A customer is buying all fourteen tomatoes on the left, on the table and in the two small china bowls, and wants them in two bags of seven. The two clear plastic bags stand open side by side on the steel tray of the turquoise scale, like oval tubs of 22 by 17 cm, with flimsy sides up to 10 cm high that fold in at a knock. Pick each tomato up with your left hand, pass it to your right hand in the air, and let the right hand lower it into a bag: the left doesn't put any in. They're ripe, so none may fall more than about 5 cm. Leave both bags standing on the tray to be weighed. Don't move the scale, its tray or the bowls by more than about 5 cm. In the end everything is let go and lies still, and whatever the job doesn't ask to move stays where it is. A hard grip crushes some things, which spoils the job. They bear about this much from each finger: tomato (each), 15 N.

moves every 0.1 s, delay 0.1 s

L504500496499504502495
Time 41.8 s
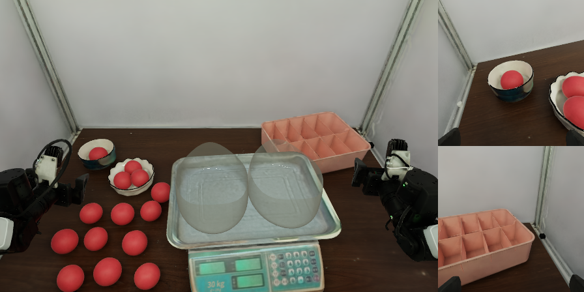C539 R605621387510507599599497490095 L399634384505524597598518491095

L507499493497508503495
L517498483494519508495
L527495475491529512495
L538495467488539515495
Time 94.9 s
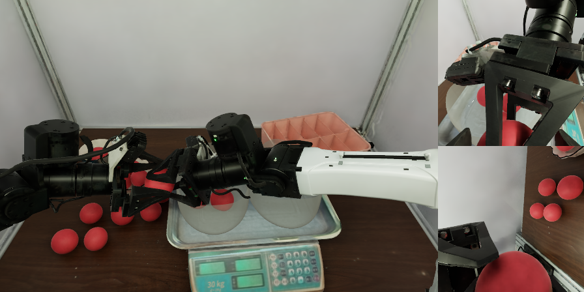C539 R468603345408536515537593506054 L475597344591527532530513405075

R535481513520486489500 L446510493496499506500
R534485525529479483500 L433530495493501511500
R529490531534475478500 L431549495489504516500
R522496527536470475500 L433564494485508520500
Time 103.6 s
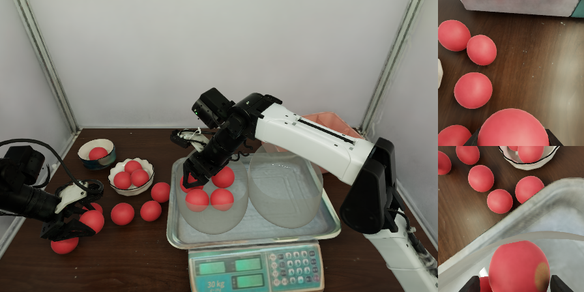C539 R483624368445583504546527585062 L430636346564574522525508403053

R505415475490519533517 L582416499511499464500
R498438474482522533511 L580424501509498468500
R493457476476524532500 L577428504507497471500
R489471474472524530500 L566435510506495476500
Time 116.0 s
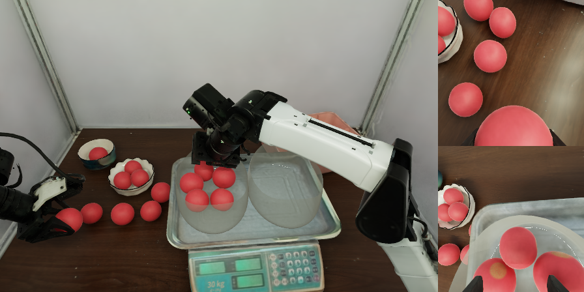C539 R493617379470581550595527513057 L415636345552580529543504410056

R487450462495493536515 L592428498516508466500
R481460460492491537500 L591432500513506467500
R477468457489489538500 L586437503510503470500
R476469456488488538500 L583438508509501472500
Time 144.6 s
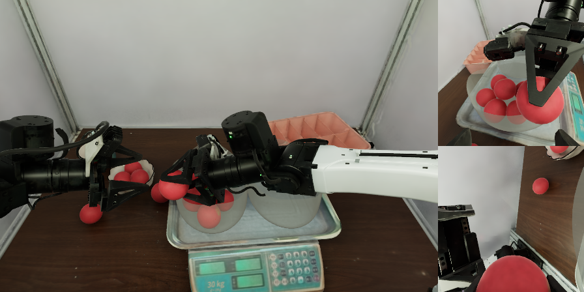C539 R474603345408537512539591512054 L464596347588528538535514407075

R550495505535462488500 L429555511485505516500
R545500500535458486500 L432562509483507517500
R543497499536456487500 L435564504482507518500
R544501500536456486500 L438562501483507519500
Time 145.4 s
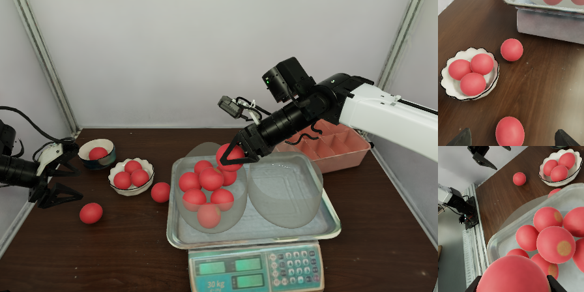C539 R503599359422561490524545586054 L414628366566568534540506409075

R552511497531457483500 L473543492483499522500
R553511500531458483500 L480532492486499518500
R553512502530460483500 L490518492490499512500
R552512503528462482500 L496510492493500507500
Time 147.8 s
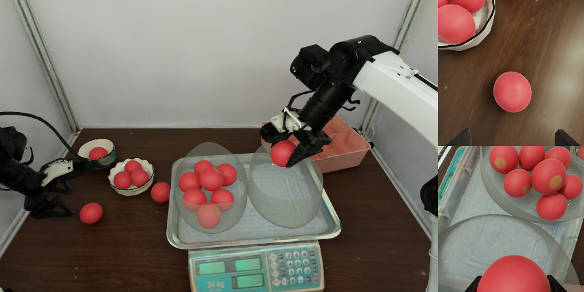C539 R533603363455589492454485587054 L405642364546586520541499409075

R499503501
hold
hold
hold
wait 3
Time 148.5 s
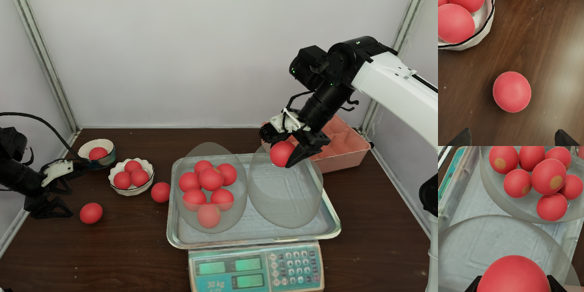C539 R532604363455589492454485587054 L405642364546587520541499409075

hold
hold
hold
hold
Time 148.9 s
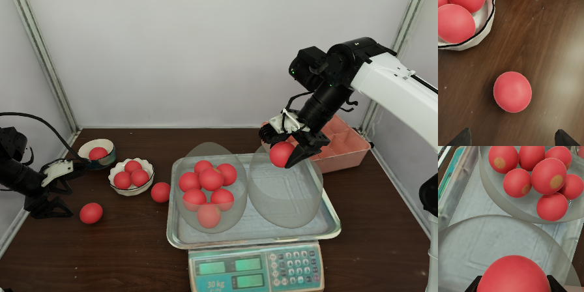C539 R532604363455589491454485587054 L405642364546586520541500409075

hold
R499507499 L503506502
R499517499 L507512503
R496534497 L512520505
R494541497504500502500 L516526508
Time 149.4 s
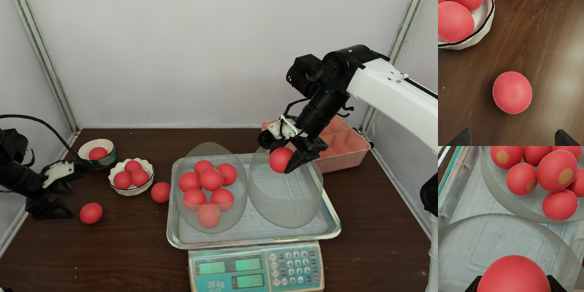C539 R533610363458590488453489588054 L406644364546586520541499409075

R489539498506500504500 L516526510
R485533502508501505500 L514525512
R480523504508501505500 L511520512
R479518503508501504500 L509518512503500501500
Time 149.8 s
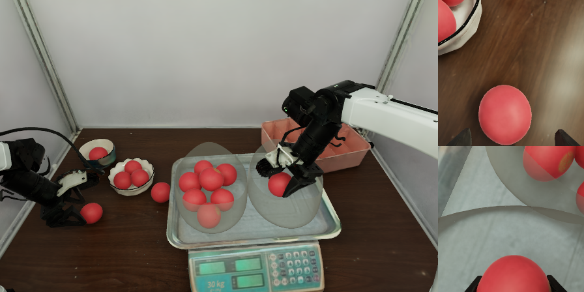C539 R533627360459590486453492588054 L411653365547586518540497408075

R483509503507501504500 L507515510
R487503503506501503500 L506513509
R492496503505501502500 L505509507
R494496502504501501500 L503505506
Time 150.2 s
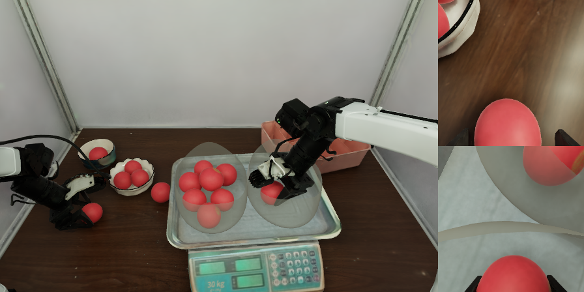C539 R529632360456589489453488588054 L413657366547586519540498408075

R495496501503501501500 L502503505501500501495
R497496499 L501502503501500501495
R497496499 L501502502500500501495
R497495499 L501502502500500501495
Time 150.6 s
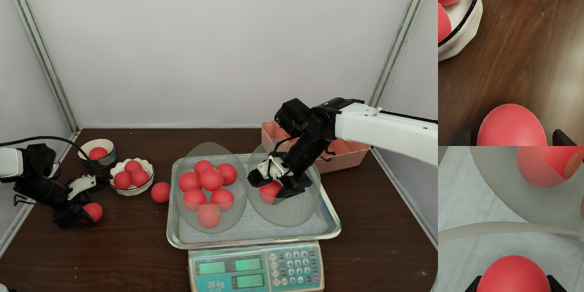C539 R529632360455589490454486588054 L413658367547586520540499409071

R498496499 L502502501500500501495
R499496499 L501502501500500501495
R501497500 L500501501500500501495
R502498501 L499501500500500501495
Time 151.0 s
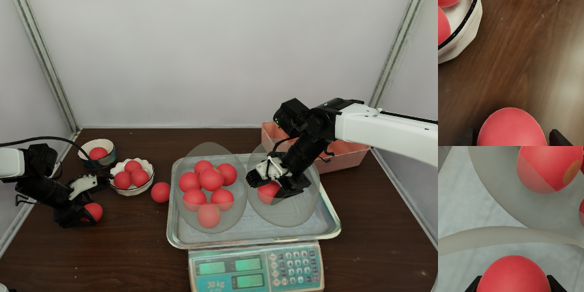C539 R528632360454589491454485588054 L414658368547586520540499409065

R502499501 L499501500500500501495
L499501500500500501495
L499501500500500501495
L499500500500500501495
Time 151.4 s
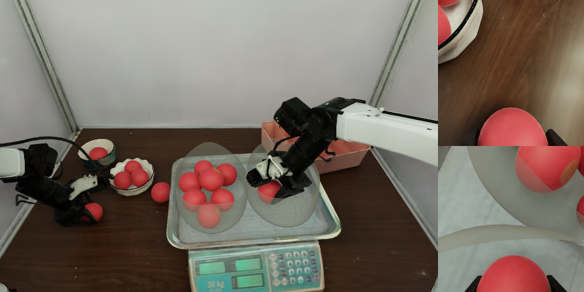C539 R528631360455589492454485588054 L414658368547586520540500409058

L499500499500500501495
L500500499500500500495
L500500499500500500495
L500500499500500500495
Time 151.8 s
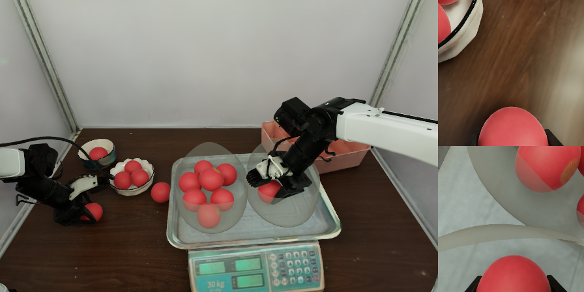C539 R528631360455589492454485588054 L414659368546586520540500409052

hold
hold
hold
hold
R500500500500500500509 L498493499
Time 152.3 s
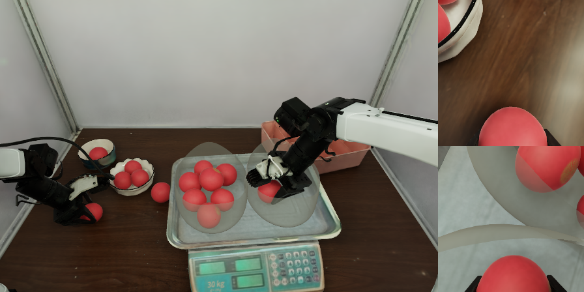C539 R528631360455589492454485588054 L414659368546586520540500409050

R500500500500500500509 L497486498
R503494501500500500506 L497468496501501497500
R505489503 L496449494503501494500
R509472505 L513429492510503484500
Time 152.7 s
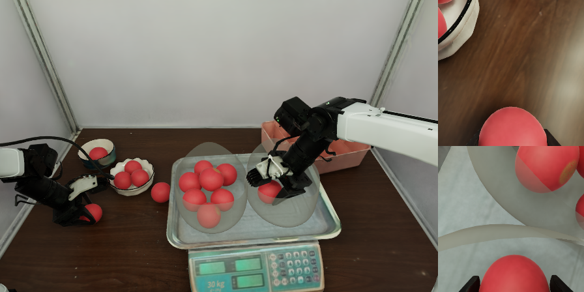C539 R528631360455589492454484588062 L414657366546587518540498408050

R512455508501499501500 L532415491517506474500
R508435507499503504500 L555414483519508468500
R504427500494507507500 L569417477518509466500
R489441487482516510518 L579425472515509467500
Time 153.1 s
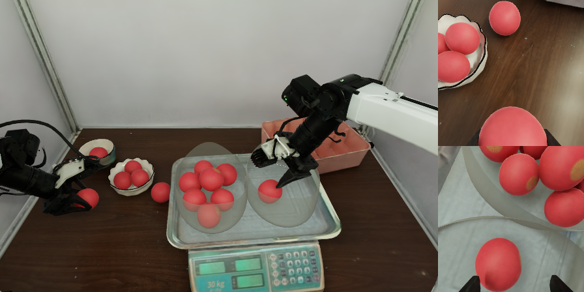C539 R529615364452587498457478588062 L420637364559575529538505408049

R477460478469524512518 L581429471513508469500
R469485475458530512512 L580431476512505471500
R463493476454533513500 L578432479511504473500
R456494477454534515500 L575435482510502475500
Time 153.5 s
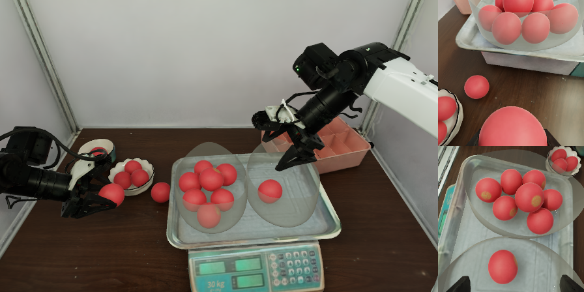C539 R525599360440580494479491597079 L444621352578556530530509405049

R452494479455535516500 L571437485509500477500
R453492481457536517500 L558446493508497482500
R452484483460536519500 L548450499508495484500
R451480486462537520500 L533459506507493487500
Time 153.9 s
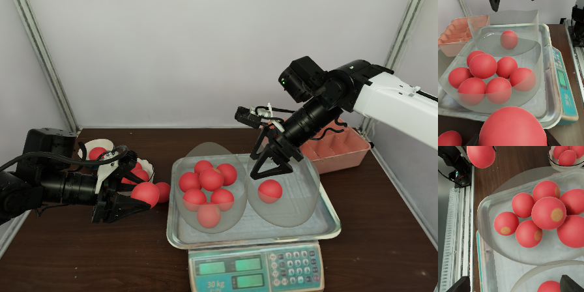C539 R514601353429569485511532594079 L467609343588541525524508403049

R450479488462537521500 L523463509508493489500
R449481491462537521500 L513470512507494491500
R449483493462537521500 L507474513507495493500
R450483497464537520500 L504476512507496494500
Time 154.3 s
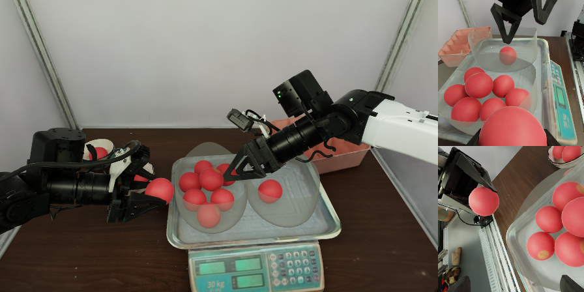C539 R503599346417554489533565569079 L473605342589536528528508404049

R452482500466537519500 L504477510507497494500
R456482504471534517500 L504476508507498494500
R461483506475531516500 L504476507508499494500
R466486509480526514500 L504478506507499495500
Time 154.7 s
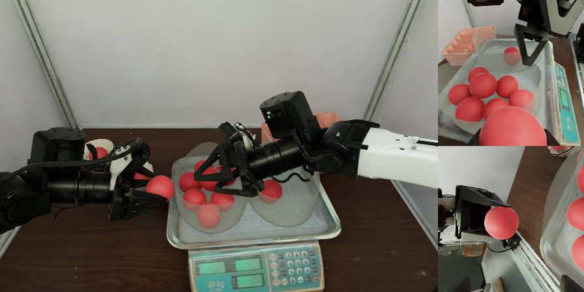C539 R491598341410543500540586532079 L473605343588535531530508405049

R469492510484522511500 L503480505506500496500
R469500513489516508500 L502484504505500497500
R466508514493512505500 L501489502503500498500
R464513516497508503495 L500497501
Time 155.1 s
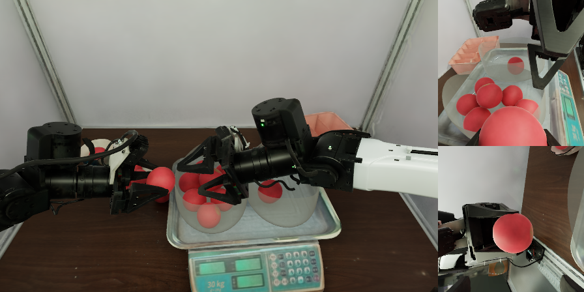C539 R484595340407536510537592511079 L474600344589530533531512406049

R463508515500506504495
R463499514502504505495
R463495513504503506495
R468496511504503505495
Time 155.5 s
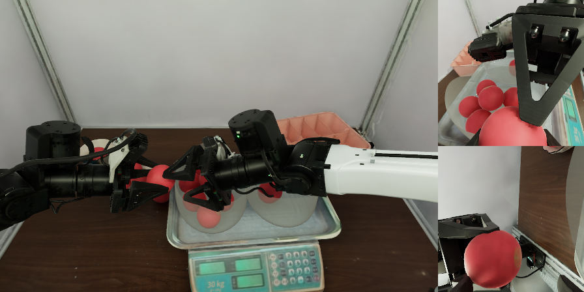C539 R476601343408538512539592506074 L474599345589530534531512406049

R473500510503502504495
R481500508502502503495
R485500508502502503495
R488500507502502503495
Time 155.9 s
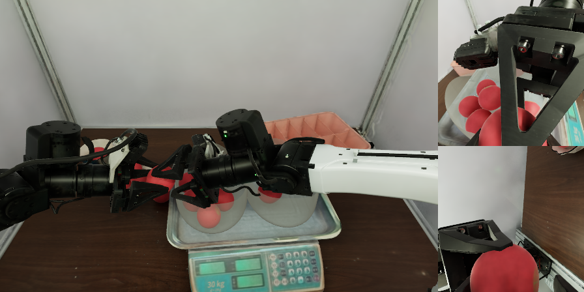C539 R471601344407536512537593507067 L474599345589530534531512406049

R488500507502502503495
R489500507502502502495
R489501507502502502495
R491502506502502501495
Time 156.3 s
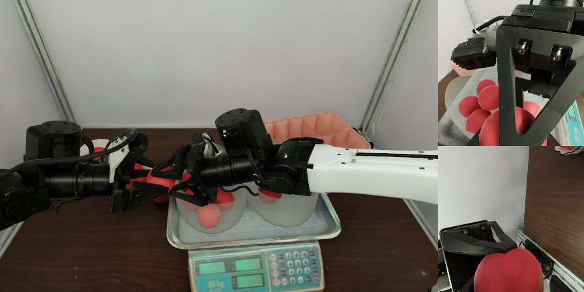C539 R470600344407535512536593507060 L474599345589530534531512406049

R494501504502502501495
R498500503501502500495
R499500502500501500495
R500500501500501500495
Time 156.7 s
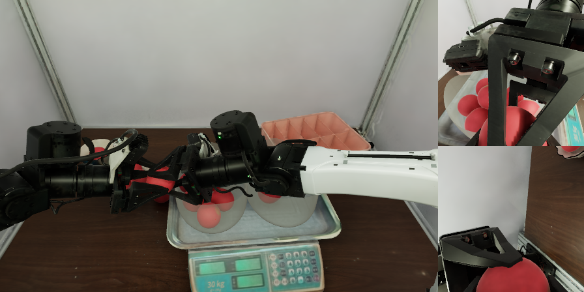C539 R468600345407533514535593508054 L474600345589530533531512406049

R501500501500500500495
R501500501500500500495
hold
hold
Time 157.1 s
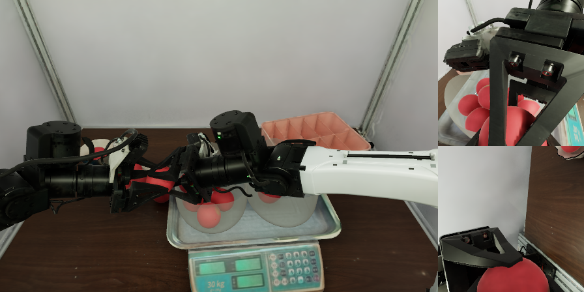C539 R468600345407533515535593508050 L474600345589530534532512406049

hold
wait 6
L501499499500501499527
L501499499500501499527
L500500500500500500519
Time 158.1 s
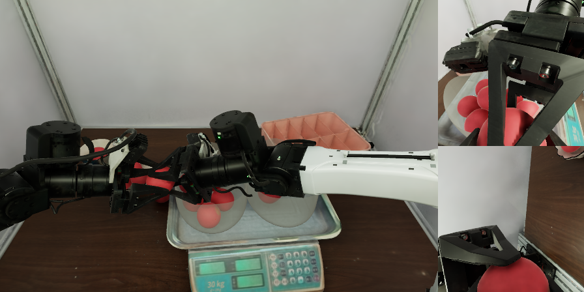C539 R468601345407533515535593508050 L475599344590529532530512405066

L499503502
L498504503499498502500
L498504503499498502500
R509497498 L489502500499498502500
R517494497 L481500497499498502500
R541493503495508495500 L468509506497494503500
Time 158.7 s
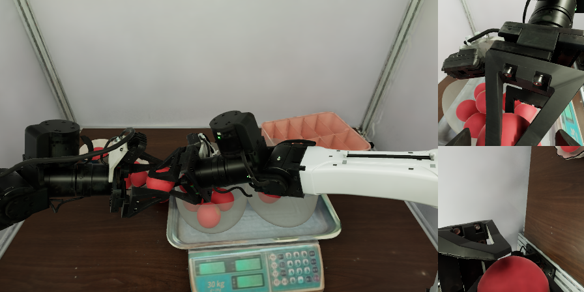C539 R468601345407534514535593508050 L474598344590528532530512405076

R564488511491515491500 L460518514495491504500
R582483525486525487500 L464545532490486507500
R591486535482533483500 L471570544484482510500
R592502539478537478500 L478590549479476512500
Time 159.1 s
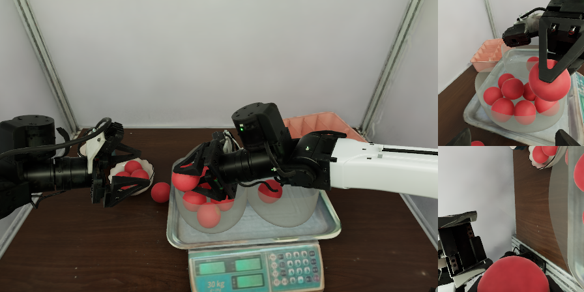C539 R484599349413543523543590495050 L462599352585529544542513410076

R591515538474539474500 L480594555479471513500
R592516536473539473500 L478589552480464513500
R595515534473540473500 L477578549483460513500
R593517531473539473500 L480565538486461512500
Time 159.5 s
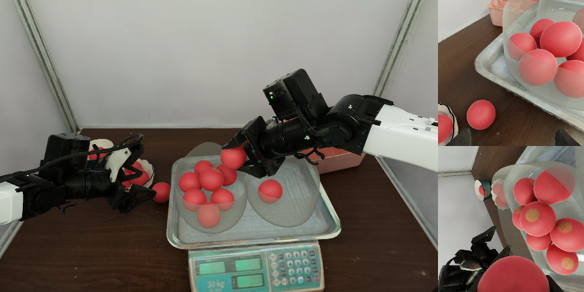C539 R510599363435565540551576460050 L457626366567552554562500422076

R591524528472537472500 L484557527488465511500
R581525519474532474500 L486540517492472508500
R573522512476528477500 L487526512495477506500
R556516502482520482500 L489513508498484503500
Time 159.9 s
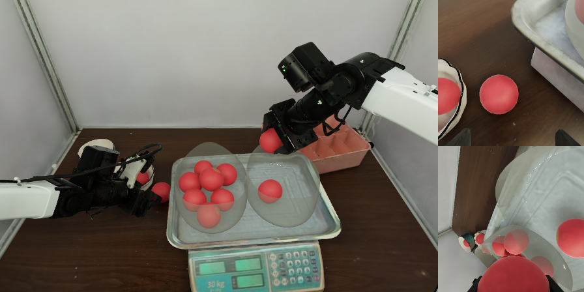C539 R531601375462583542546556431050 L454642372546565560580499440076

R543510496486515486500 L493506505499490501500
R529507492490509490500 L496503503500494501500
R520504491493506493500 L498502502500496501500
R515503493495504495500 L498502502500497501500
